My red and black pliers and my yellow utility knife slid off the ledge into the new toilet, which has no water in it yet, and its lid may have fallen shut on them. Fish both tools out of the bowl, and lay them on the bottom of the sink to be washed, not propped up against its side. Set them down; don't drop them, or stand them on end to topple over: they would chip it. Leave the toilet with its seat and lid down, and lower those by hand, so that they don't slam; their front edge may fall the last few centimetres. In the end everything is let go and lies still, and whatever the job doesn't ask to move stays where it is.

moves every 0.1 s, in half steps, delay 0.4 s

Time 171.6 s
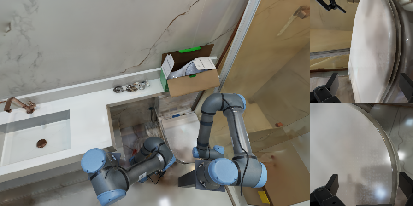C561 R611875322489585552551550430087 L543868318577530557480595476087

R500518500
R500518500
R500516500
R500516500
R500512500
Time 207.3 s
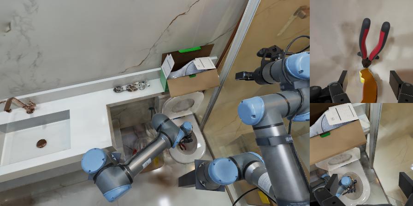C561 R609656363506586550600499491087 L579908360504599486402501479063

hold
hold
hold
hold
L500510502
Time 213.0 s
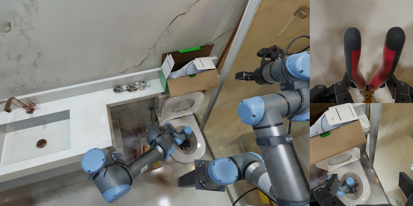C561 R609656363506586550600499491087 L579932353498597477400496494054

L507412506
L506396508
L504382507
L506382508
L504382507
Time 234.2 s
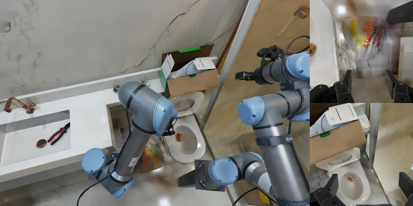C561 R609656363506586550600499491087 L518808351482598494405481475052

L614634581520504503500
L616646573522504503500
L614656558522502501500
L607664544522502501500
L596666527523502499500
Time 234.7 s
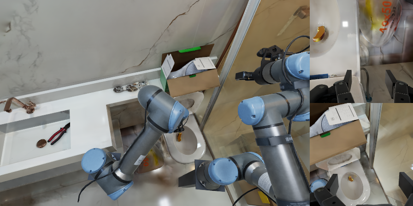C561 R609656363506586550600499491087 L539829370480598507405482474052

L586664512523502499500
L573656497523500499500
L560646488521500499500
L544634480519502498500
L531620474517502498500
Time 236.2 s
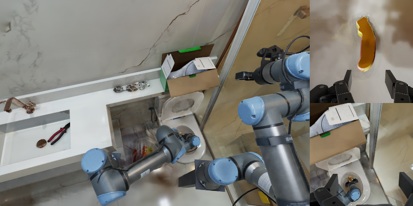C561 R609656363506586550600499491087 L577905374482588544404494472052

L501502502
L500504502
L498508501
L496508501
L498508501
L496508501
L498508501500502498500
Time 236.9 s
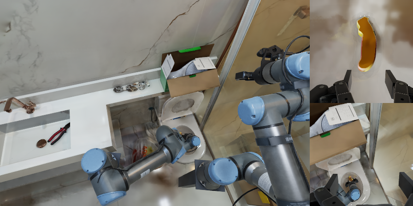C561 R609656363506586550600499491087 L577905375482588544404495472052

L496508501
L496508501
L496508499
L498508501
L498508501
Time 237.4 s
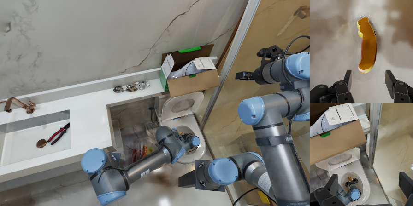C561 R609656363506586550600499491087 L577906375483588544404495473052

L496508501
L496508501
L496508501
L498508501
L496508501
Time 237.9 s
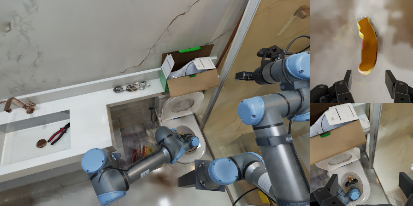C561 R609656363506586550600499491087 L577908375484588544404496473052

L496508501
L496508501
L498508501
L498508501
L496508501
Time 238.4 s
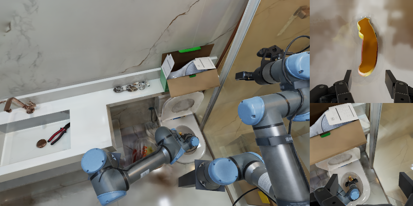C561 R609656363506586550600499491087 L577909375483588544404496473052

L496506501
L496508501498500500500
L498508501
L498508501
L498506501
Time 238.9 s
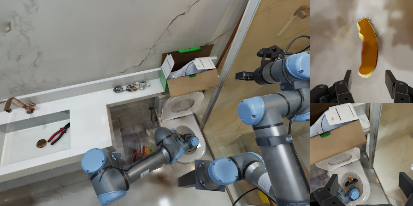C561 R609656363506586550600499491087 L577910376483588544404496473052

L496508501
L496508501
L496508501
L498506501
L498508501500502500495
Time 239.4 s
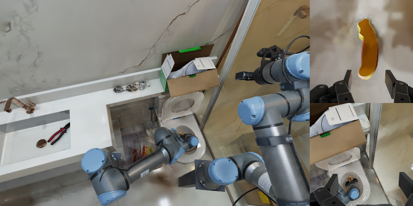C561 R609656363506586550600499491087 L577911376484588544404496473052

L498508501500502500495
L496508501500502500495
L495508503
L496508501
L498508501
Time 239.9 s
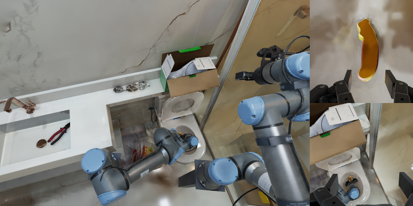C561 R609656363506586550600499491087 L577912376484588544404496474049

L498508501
L498508501
L496506501
L496506501
L495506503
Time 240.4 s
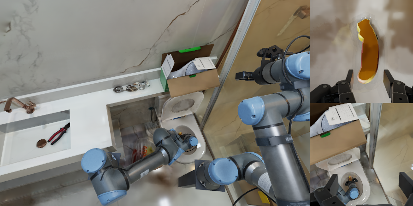C561 R609656363506586550600499491087 L576913377485588544403496474047

L497508503
L495508503
L498508501
L496508501
L498508501
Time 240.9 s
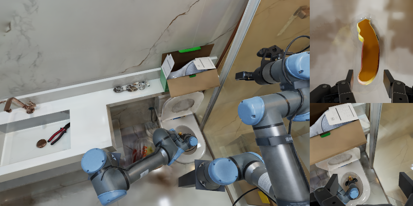C561 R609656363506586550600499491087 L576914377485588544403496474047

L496508501
L495506503
L495506503
L495508503
L498508501
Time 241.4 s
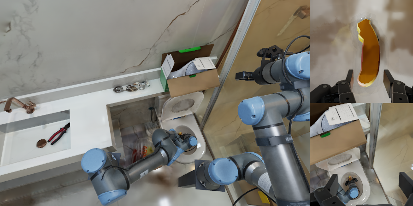C561 R609656363506586550600499491087 L576916378485588544403496474047

L496508501
L498506501
L495508503
L497508503
L495508503
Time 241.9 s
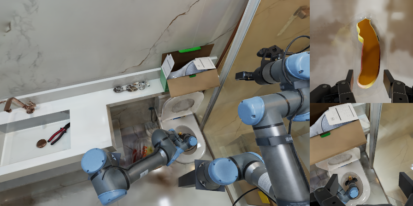C561 R609656363506586550600499491087 L576917378485588544403496474047

L496506501
L496508501
L498508501
L497508503
L495506503
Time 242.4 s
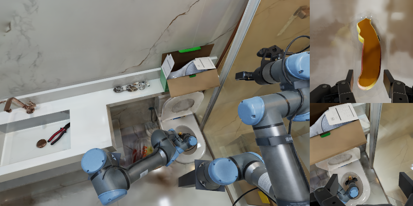C561 R609656363506586550600499491087 L576918379485588544403496474047

L496506501
L496506501
L498508501
L496508501
L496508501
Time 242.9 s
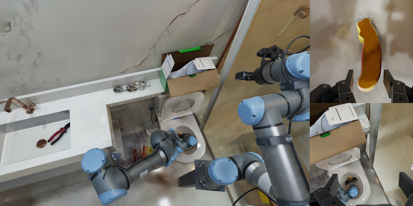C561 R609656363506586550600499491087 L575919379485588544403496474047

L496506501
L497506503
L498506501
L496506501
L496508501
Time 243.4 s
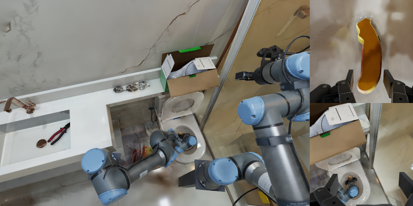C561 R609656363506586550600499491087 L575920380485588544403496474047

L495508503
L495508503
L495506503
L500500500
L500500500
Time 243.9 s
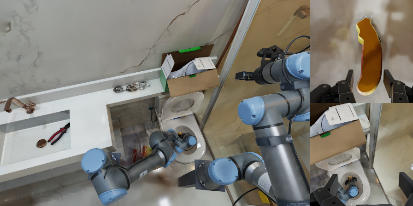C561 R609656363506586550600499491087 L575921380485588544403496474047

L500498498
hold
hold
hold
hold
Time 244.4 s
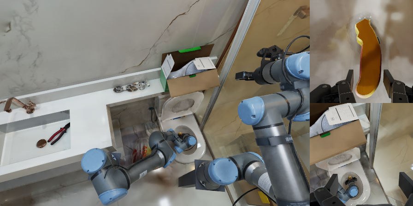C561 R609656363506586550600499491087 L575921380484589544404496474046

L500500500
L500502500
L498504500
L497508497
L495508497
L495510497
L494508499
L494510499
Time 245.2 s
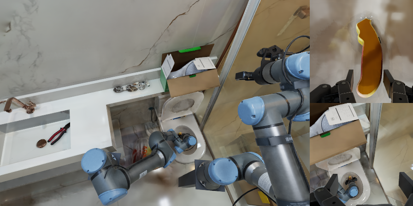C561 R609656363506586550600499491087 L575921380485588544403496474046

L494510499498498501500
L494510499
L494508499
L500500500
L500500500
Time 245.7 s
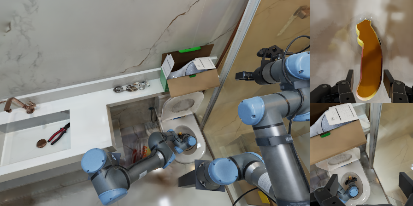C561 R609656363506586550600499491087 L575922380485588544403496474046

L493500494
hold
L495504497
hold
hold
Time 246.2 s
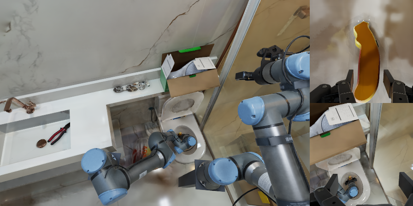C561 R609656363506586550600499491087 L575922380484589543404496473046

hold
hold
L500500500500500500494
L500500500500500500494
L500500500500500500495
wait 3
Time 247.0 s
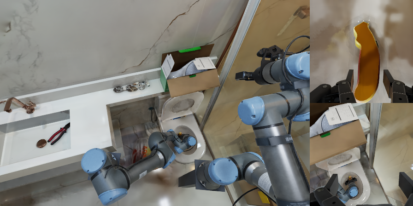C561 R609656363506586550600499491087 L574923379484589543404495473043

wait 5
L500500502
hold
L499500504
L499502504
L499502504
L498504501
L496506499
L496504499
L496504499
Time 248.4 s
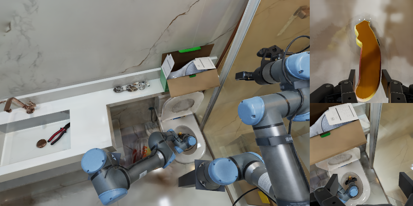C561 R609656363506586550600499491087 L575923380484589543404496473041

L494504499
hold
hold
hold
hold
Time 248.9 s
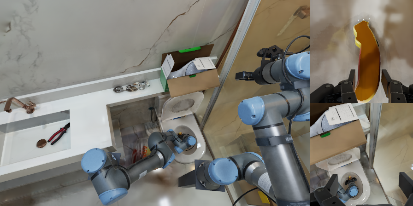C561 R609656363506586550600499491087 L574923380484589543404495473041

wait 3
L500500498500500500460
L500498498500500500460
L500496498500500500461
L502494500500500500462
L506488501500500500463
L508482502502500499463
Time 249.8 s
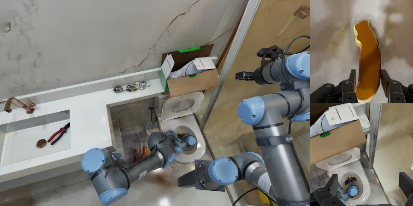C561 R609656363506586550600499491087 L574923380484589543404495473038

L508474500
L508470500
L509458498
L509452498
L510422492496500499490
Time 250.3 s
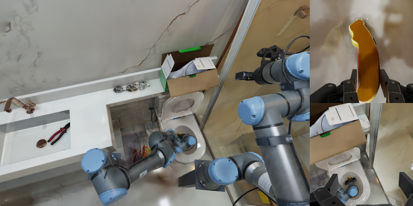C561 R609656363506586550600499491087 L573922379483589543404495473036

L513398489495500497490
L512376484491500496490
L509376488491500494490
L501376488487500493490
L498378491488500491490
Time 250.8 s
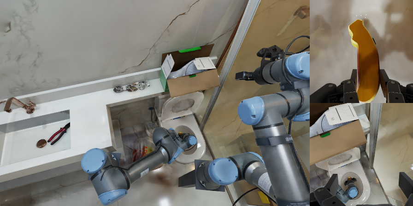C561 R609656363506586550600499491087 L574912378484589542404495473035

L496378491487500493490
L496380491487500493490
L494378490485500492490
L494378492485498492490
L499418498491500494490
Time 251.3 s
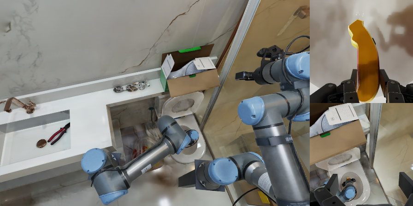C561 R609656363506586550600499491087 L573883374488594533404497474035

L500462500
L503496503
hold
hold
hold
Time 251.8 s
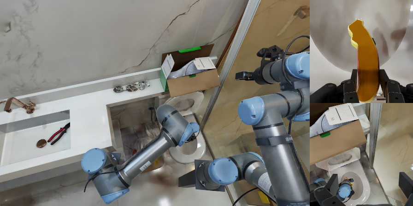C561 R609656363506586550600499491087 L572863372492597525404499474035

hold
L500474500
L500450500
L476418498498496500490
L455406498498492500490
L421400496497486497490
L411406495495484495490
L399410494493484494490
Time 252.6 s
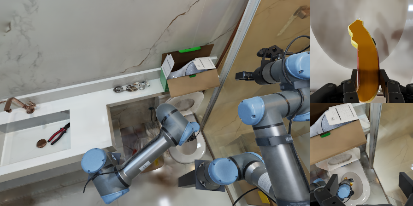C561 R609656363506586550600499491087 L571858372492597524404499474035

L401410493495484497490
L399408492495484497490
L399408492495484497490
L399410494493484494490
L399410492495484495490
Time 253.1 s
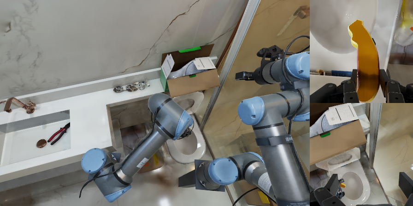C561 R609656363506586550600499491087 L553837370492598520407500464035

L397410492495484495490
L397410492495484497490
L399410494495484497490
L399412492493484496490
L397410492495484495490
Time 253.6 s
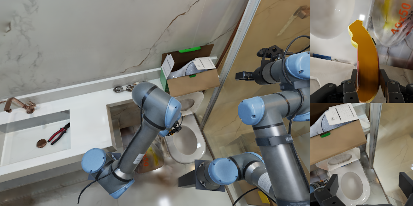C561 R609656363506586550600499491087 L530818368493599514412500452035

L397410492493484496490
L397410492495484497490
L397412492495484497490
L396412488495484495490
L397414486495484497490
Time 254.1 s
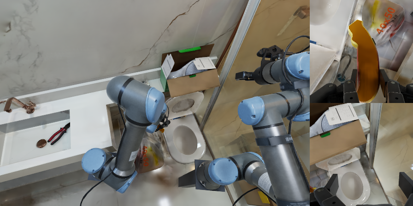C561 R609656363506586550600499491087 L506798366494599508419500442035

L397414482493484496490
L398416480495484497490
L397416475493484494490
L395418473495484495490
L395418467495484497490
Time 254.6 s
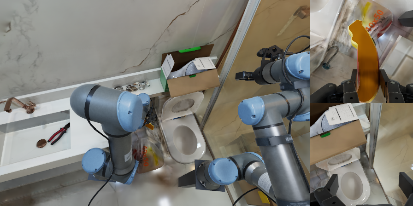C561 R609656363506586550600499491087 L483778363496600503427499432035

L398420463495484497490
L399422459493484496490
L397424459493484496490
L398424455495484497490
L396426453495484497490
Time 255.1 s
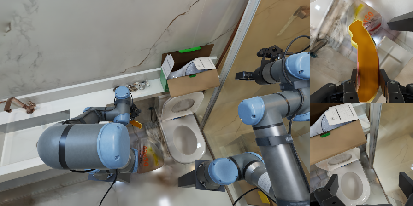C561 R609656363506586550600499491087 L460760357500600498436498423035

L397426449495484497490
L397428449495484497490
L398426447495484497490
L398428447495484497490
L398428447495484497490
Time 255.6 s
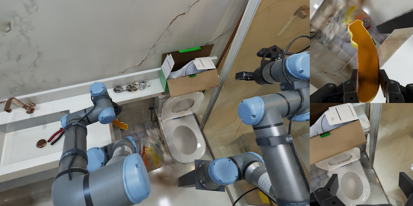C561 R609656363506586550600499491087 L437743347503600493446496416035

L398428447495484497490
L398426447495484497490
L398426447493484496490
L398428447493484496490
L398430447493484496490
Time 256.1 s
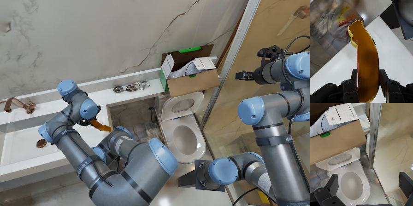C561 R609656363506586550600499491087 L414727335507599489457493410035

L398430447495484497490
L398428447495484497490
L398428447493484496490
L399428447493484496490
L398430447493484496490
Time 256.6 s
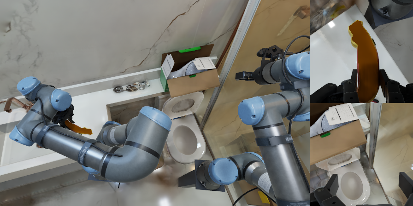C561 R609656363506586550600499491087 L391710323512598485468490406035

L398428447495484497490
L398428445493484496490
L398428445493484496490
L400430445493484496490
L399430447495484495490
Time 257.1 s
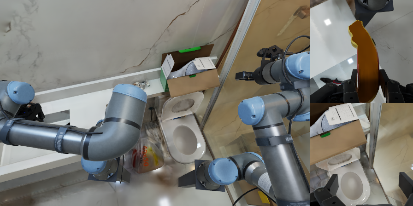C561 R609656363506586550600499491087 L368694312517597482480486403035

L436456466497490497490
L471480485
hold
hold
hold
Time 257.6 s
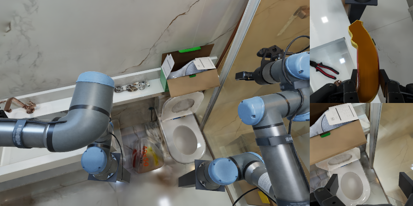C561 R609656363506586550600499491087 L346678300522595480491481402035

L494504501
L473514502501502496490
L443534505500506490490
L414556508501508486490
L392582511502510482490
L375608514503512480490
L366634518504514476490
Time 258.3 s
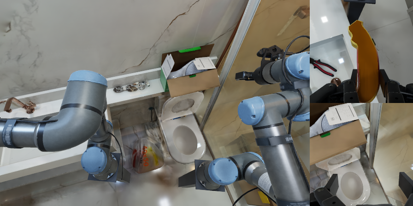C561 R609656363506586550600499491087 L341678299523595480491481402035

L366662520504514474490
L372686521505514472490
L383710524505514470490
L399724525505514472490
L420732524506514473490
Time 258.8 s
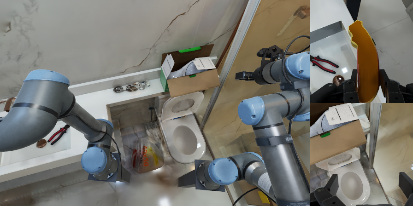C561 R609656363506586550600499491087 L316700302536591479480485403035

L441732523506514475490
L462720522506512475490
L479698520503510478490
L492670515504508482490
L501630513503506488490
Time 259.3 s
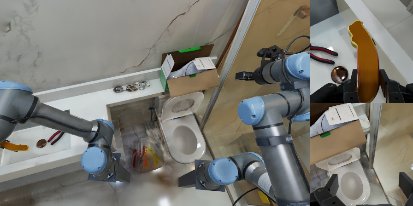C561 R609656363506586550600499491087 L292748307552582477468494406035

L504582507502504492490
L503536505
L500512500
hold
hold
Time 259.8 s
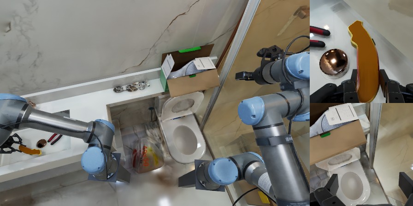C561 R609656363506586550600499491087 L289786310561575476461502408035

hold
L502504500
L502504500
L500506500
L502506500
L502508500
L500506500
L500506500
